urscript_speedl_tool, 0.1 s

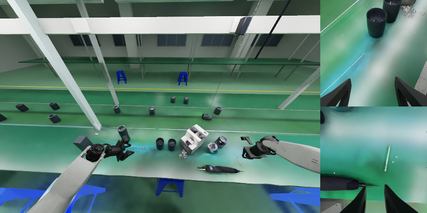R 602 668 283, -2 99 12, 100 1 2, 24. L -199 605 302, 63 66 41, 54 0 -84, 59. Base. Camera 789, 0 62 79, 100 0 0

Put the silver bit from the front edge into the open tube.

speedl(in_tool([0.047, 0.079, 0.073, -0.07, -0.08, 0.54]), a=5) # right
rq_move(182) # right
speedl(in_tool([0.009, 0.006, -0.001, -0.02, 0.02, 0.01]), a=5) # left
rq_move(86) # left
set_base([0.000, 0.000, 0.00])
